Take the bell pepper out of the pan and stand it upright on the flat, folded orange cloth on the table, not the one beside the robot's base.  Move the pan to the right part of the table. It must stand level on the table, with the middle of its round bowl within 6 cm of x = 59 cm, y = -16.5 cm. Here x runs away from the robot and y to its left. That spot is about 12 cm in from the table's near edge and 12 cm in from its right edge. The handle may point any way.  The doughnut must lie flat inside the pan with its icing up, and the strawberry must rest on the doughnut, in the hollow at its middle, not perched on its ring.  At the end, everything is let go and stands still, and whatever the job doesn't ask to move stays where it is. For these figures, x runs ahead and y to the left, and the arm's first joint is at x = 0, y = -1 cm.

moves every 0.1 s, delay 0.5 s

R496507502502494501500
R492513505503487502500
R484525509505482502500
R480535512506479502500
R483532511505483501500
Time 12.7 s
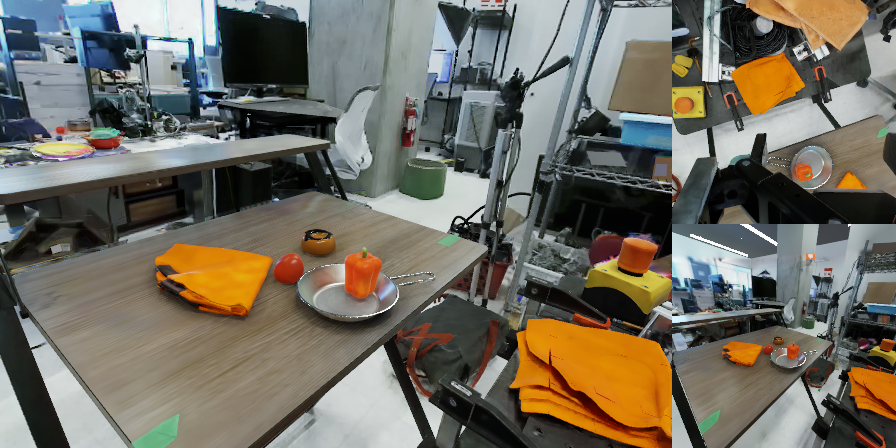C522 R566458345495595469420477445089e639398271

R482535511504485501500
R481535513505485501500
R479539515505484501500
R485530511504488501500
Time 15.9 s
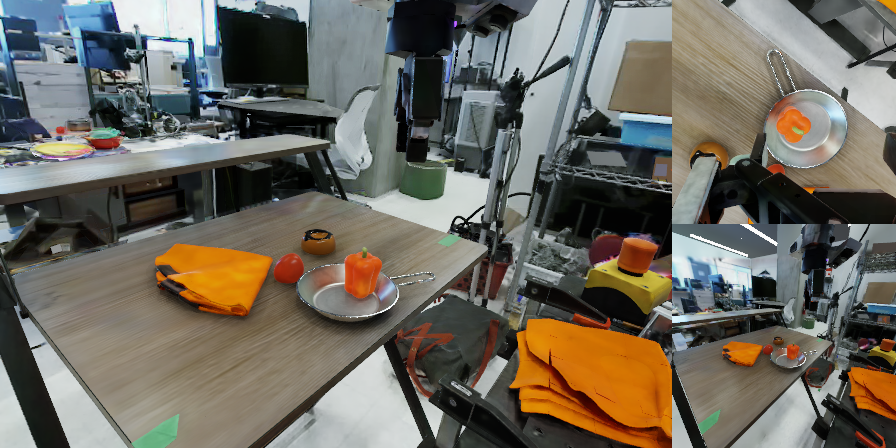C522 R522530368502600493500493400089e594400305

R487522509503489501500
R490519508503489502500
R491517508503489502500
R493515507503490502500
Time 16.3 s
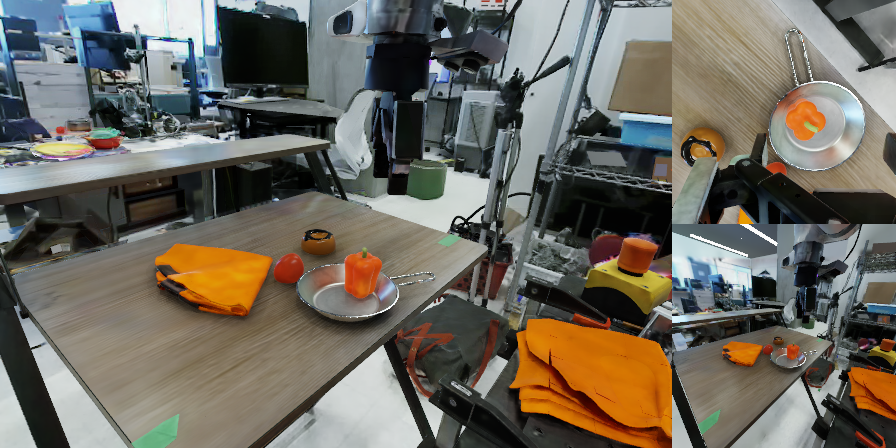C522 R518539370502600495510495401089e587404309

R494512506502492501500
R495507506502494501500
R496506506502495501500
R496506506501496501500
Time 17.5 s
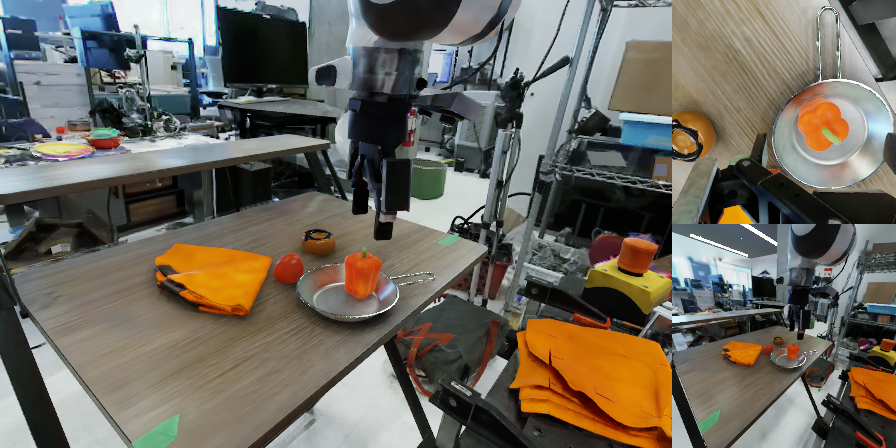C522 R514553372501600499526499403089e579410313

R498499504
R499500503
hold
hold
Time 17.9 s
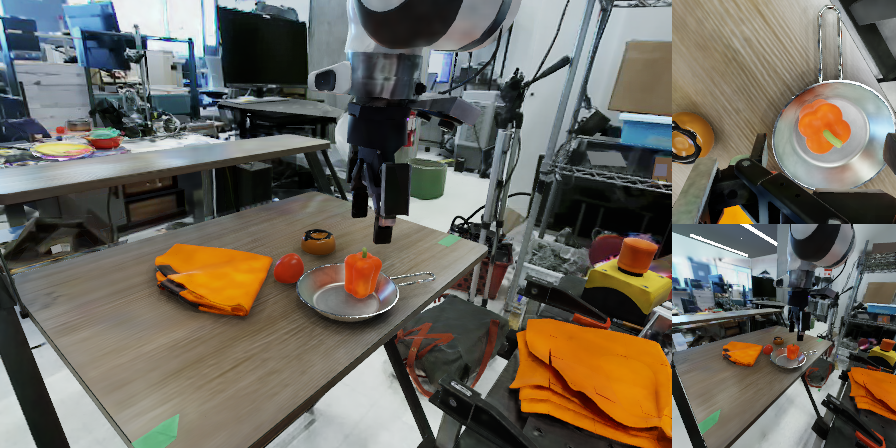C522 R514553372501600499526499404089e578410314

hold
hold
hold
hold
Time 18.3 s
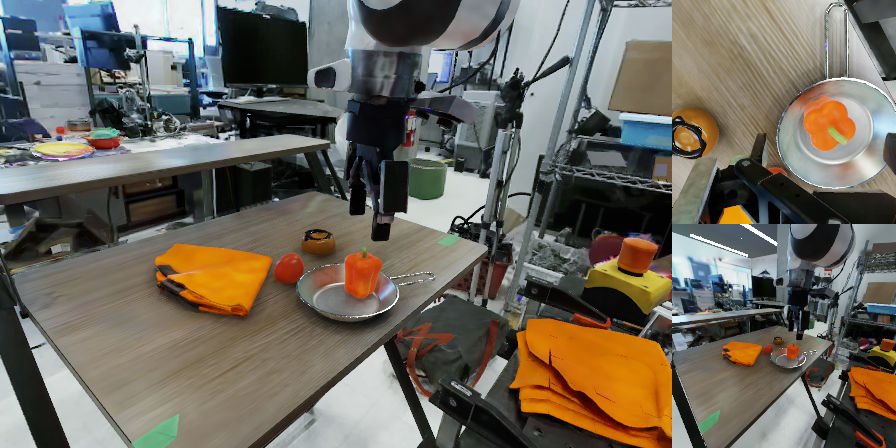C522 R513553373500600500528500404089e579411314

hold
R499506495
R499512489
R499520487
R500524487
R502523488
R502517491
R503513493
R502510494
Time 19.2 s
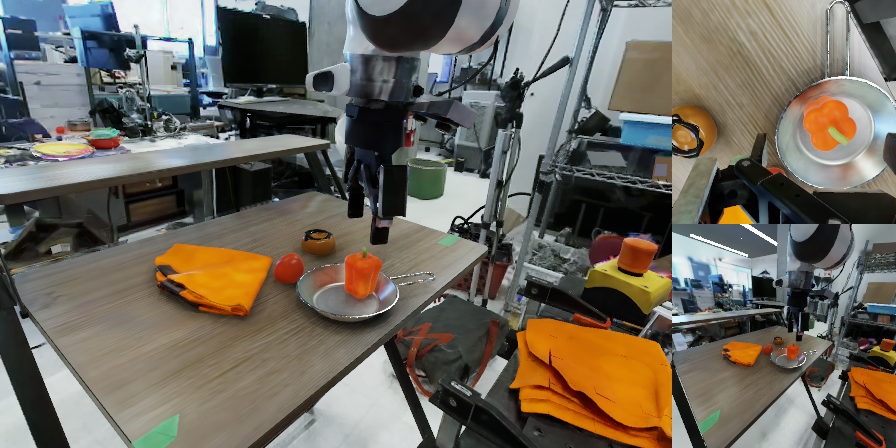C522 R513555372500600500529500404089e578411315

R502509495
R502509495
R501507495
R501508496
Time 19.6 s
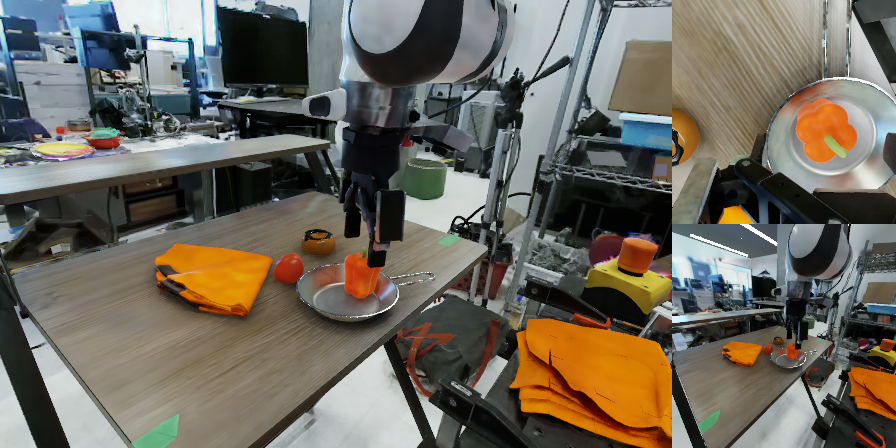C522 R512562370500600500530500405089e575414317

R501508496
R501506496
R500504496
R500502497
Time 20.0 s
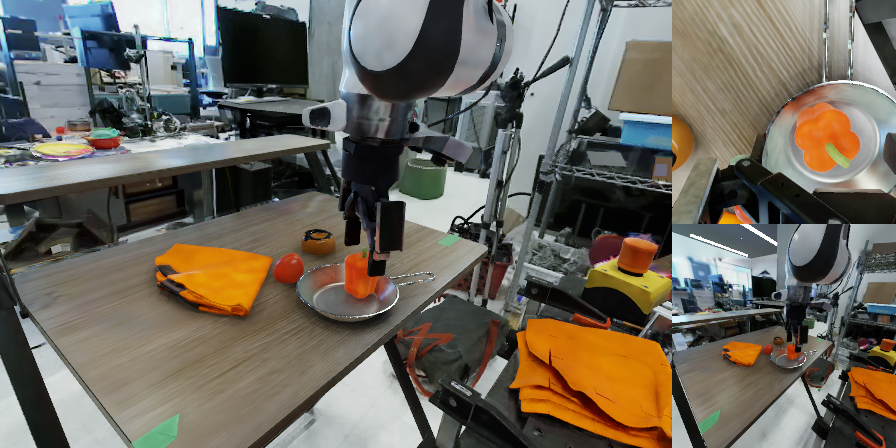C522 R513564370500600500530500405089e573415317

R500500497500503500500
R500500497500503500500
R500500497500503500500
R500500497
